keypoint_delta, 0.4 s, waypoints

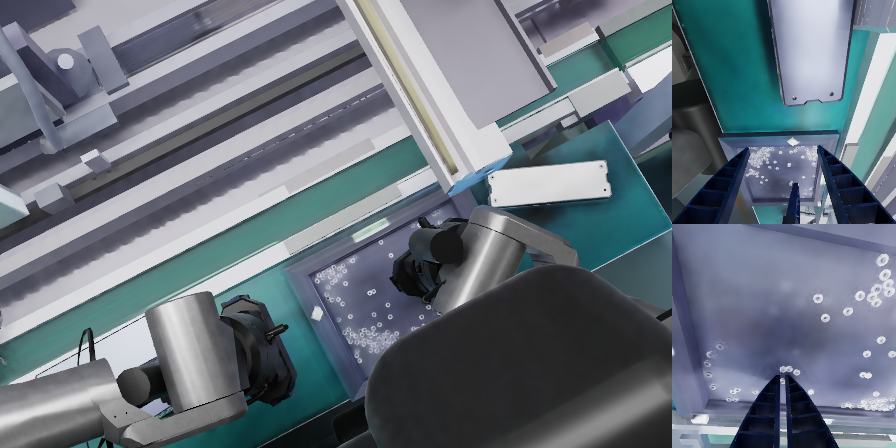R 112 1131 146, -12 98 15, -79 0 -61, 4. L -75 1051 22, 18 98 10, -47 0 88, 68. Camera 1145, 0 99 16, 100 0 0

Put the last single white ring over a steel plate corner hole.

R504491498498500495505500501 L500500500498500504502500496
